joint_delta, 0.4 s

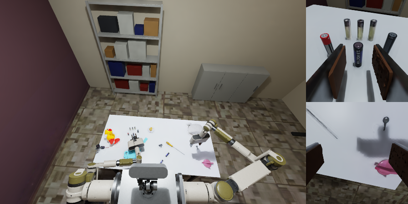R joints -3 23 -107 90 88 28, 387 -415 183, -2 1 -100, 21 -98 -2, 80. L joints 56 77 -87 30 92 -105, 522 174 55, 87 28 -40, 30 -95 0, 32. Camera -73 -5 1317, 65 -1 -76, 1 -100 2

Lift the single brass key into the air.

R464489534483465042487 L491503421494572546501
